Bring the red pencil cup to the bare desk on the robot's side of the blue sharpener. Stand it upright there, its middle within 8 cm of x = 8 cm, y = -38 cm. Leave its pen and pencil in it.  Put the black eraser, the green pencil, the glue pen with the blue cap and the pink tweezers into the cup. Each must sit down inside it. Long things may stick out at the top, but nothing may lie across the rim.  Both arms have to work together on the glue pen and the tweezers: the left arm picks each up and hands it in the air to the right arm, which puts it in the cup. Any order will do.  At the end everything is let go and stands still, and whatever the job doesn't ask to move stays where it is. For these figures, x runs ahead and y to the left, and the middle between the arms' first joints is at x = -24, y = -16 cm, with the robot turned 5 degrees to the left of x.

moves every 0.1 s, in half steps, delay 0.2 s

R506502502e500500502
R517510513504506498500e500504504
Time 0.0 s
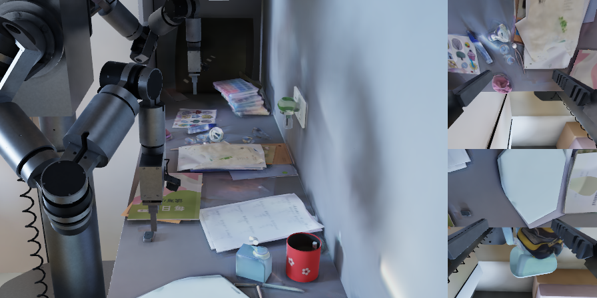C524 R460650496498600502505502400078e430606449 L470648715501600500506499400078e426603751

R537520524508510492500e502510508
R556528533511514489500e501514514
R576534538511516485500e505514518
R592538541511518481500e507516522
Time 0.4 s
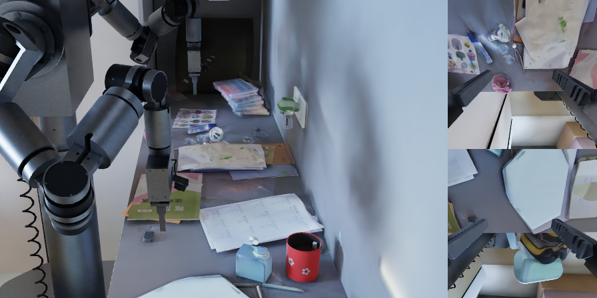C524 R466652499503600506500506400078e431607450 L470648715501600499506499400078e426603751

R604542540511518477500e507520526
R616546535510516473500e506522530
R621546529506514470500e506524532
R623544525502510466500e506524534
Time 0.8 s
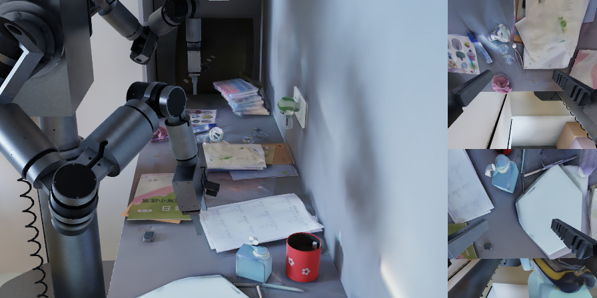C524 R488659508520597513490515402078e432610455 L470648715501600499506499400078e426603751

R621542521500506464500e504526536
R613538518496500464500e502526536
R603534520492496463500e500524536
R591528525492490463500e498524536
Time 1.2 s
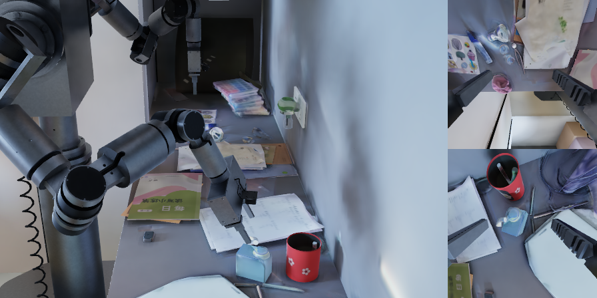C524 R518668513549587512489519402078e433616463 L470648715501600499506499400078e426603751

R576524532490484465500e496524534
R558524535488482469500e496520534
R544522541488478473500e496518532
R532520544487478477500e496516528
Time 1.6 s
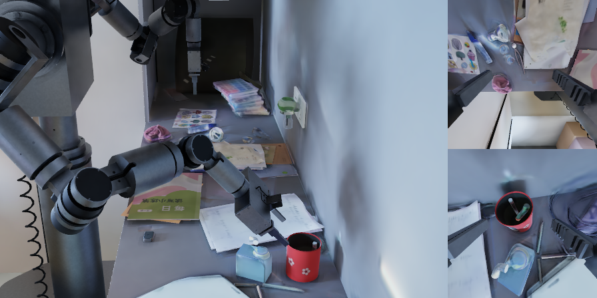C524 R534672518567574511502514401078e434620470 L470648715501600499506499400078e426603751

R520518541489480481500e497514524
R510518537493482488500e495512520
R504518528494486492500e495510516
R499512518496492496500e498506508
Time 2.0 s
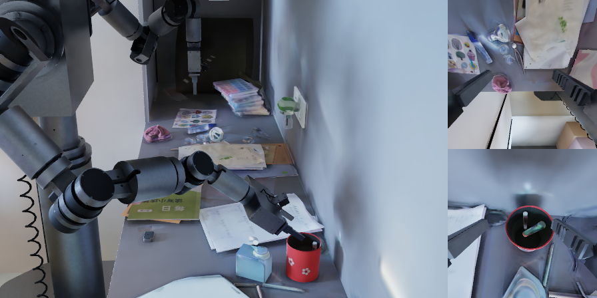C524 R541675527576563517519503402078e433623475 L470648715501600499506499400078e426603751

R496508508e498502502
R496506502
R498506500
R498506500
